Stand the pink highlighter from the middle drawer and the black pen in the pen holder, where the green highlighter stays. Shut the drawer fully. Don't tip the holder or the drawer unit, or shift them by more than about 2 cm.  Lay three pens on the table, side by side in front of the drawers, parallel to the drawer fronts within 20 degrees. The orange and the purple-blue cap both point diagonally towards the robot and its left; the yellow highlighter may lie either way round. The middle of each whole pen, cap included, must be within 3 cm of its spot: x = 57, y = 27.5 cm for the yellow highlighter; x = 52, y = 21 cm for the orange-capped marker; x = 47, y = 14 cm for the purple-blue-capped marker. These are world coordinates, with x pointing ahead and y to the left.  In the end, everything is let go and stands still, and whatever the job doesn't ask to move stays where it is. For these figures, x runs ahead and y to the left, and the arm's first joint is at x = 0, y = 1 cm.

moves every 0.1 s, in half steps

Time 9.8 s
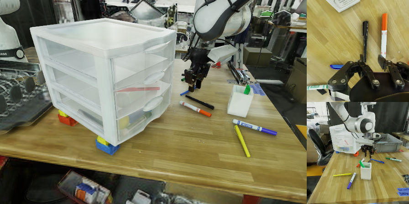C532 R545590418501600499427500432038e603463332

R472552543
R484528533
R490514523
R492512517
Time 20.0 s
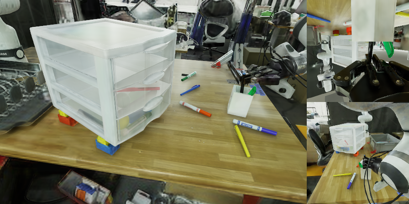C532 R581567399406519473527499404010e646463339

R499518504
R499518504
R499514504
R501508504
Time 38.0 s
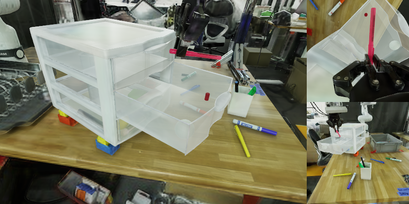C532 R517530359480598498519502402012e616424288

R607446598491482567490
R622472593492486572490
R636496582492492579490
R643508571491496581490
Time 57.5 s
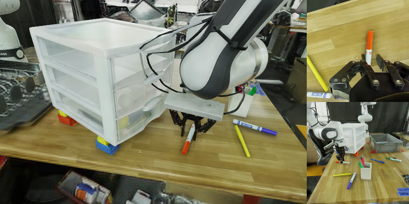C532 R531598360500600501408500539033e580448296

R579432502498448494509
R629446494495422489500
R665464497491400484500
R677474504490388480500
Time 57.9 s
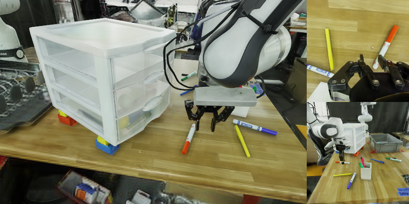C532 R543593361504600501401504510038e586442297

R670468517490380478500
R655460523492376477500
R646458521491380482500
R643462517490386484500
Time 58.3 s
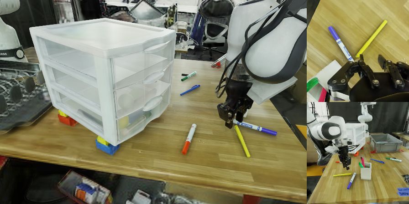C532 R570591367517598503418516445038e596437301

R634478520485404492500
R623494525480418495500
R592500525481442499500
R561502521484458500500
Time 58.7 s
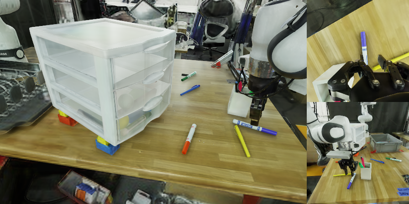C532 R589591371520598501444512418038e604435304

R527500509490474503500
R504498501494484502500
R493496498496490501500
R491494498498492501500
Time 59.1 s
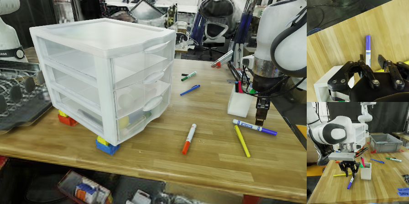C532 R591592372519598499450509414038e606435306

R494494500
R499494502
R501494502
R501494502
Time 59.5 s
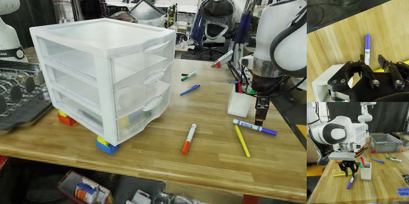C532 R591592372519598499452509413038e606435306

R501494502
R500494500
R502494499
R501496498
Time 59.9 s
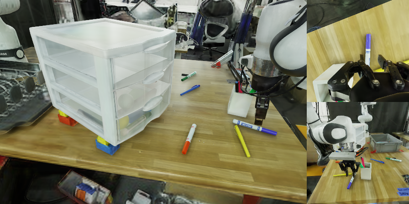C532 R591591372519598499453509412038e606435306

R501496498
hold
hold
hold
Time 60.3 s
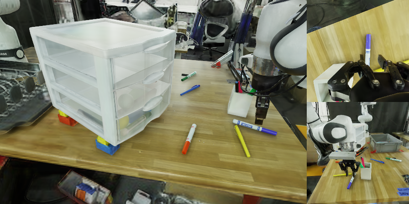C532 R591591372519598499453509412038e606435306

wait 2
R503510497
R507520496
R514540496
R518560497
R516566500
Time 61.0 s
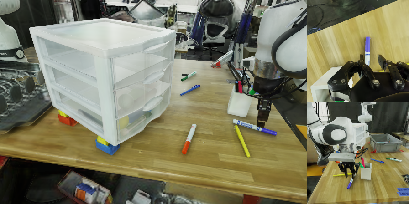C532 R593593371520598498452508412038e606436307

R513566503
R506550507502498501495
R500536508502498501495
R497522511502498501491
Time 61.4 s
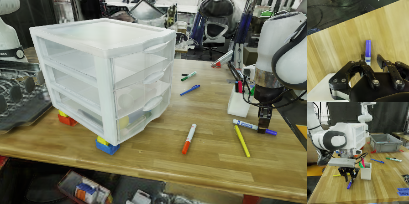C532 R595599370520598498452508412032e604439310

R495516514502498501495
R495516514502498501491
R495516514502498501495
R497516511502498501474
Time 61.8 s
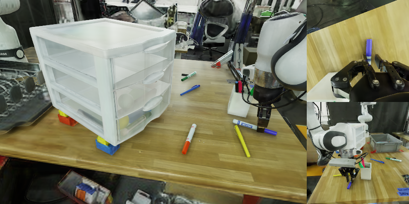C532 R594599370520598499453508412023e604439311

R498514509502500501478
R499508504500500500481
R501504502500500500487
R496492501500502500487
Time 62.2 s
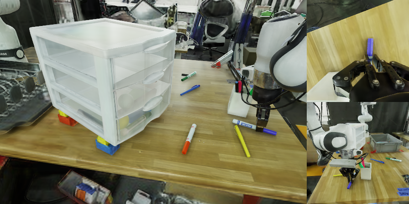C532 R594600371519598499453508412013e603440311

R494478500500502500487
R478456496500512500490
R461432488498524501490
R431432467495554503490
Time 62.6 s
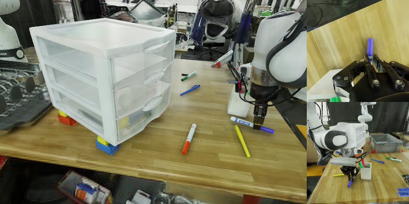C532 R592599373519598499450509414013e603439311

R406438451493578506490
R387458435491600506490
R381478428491614505490
R388488429492622502490
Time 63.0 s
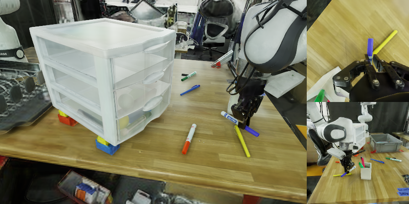C532 R574594365510599488414503450013e601438306

R396492435495626497490
R403496439495626497490
R406498442497628497490
R416510448496608499490
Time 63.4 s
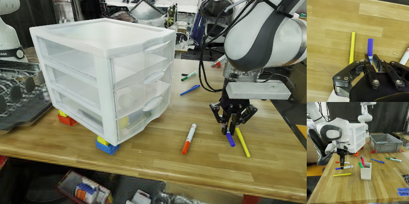C532 R559594357499599484400501510013e596439303

R425520458497588503490
R451526472499556502490
R476528481498534501490
R491516490499518498490
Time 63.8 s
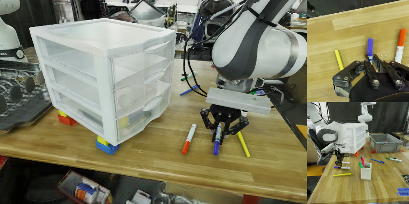C532 R551599353493599484407499536013e592441303

R497504495499512498490
R495494495498510499490e509496502
R494492493498508499490
R496492493498506499490
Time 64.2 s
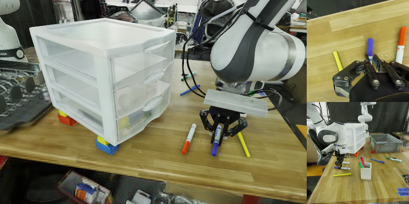C532 R551600353493599484408499539013e591442304

R498492494
R500492494
R503492495
R503492497
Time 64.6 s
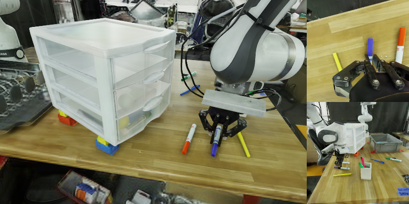C532 R550600353493599484409500540013e591442304

R503492497
R503492497
R501492496
R501492496
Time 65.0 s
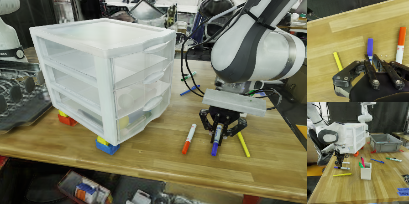C532 R551600353494599484408501540013e592442304

R501494496
R501496496
R503500497
R503502497
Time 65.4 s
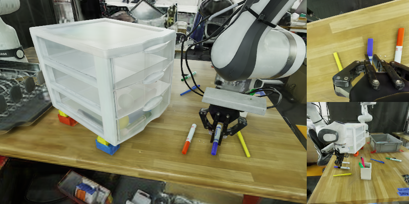C532 R550599353493598484408500540013e592442304

R503502497
hold
hold
hold
hold
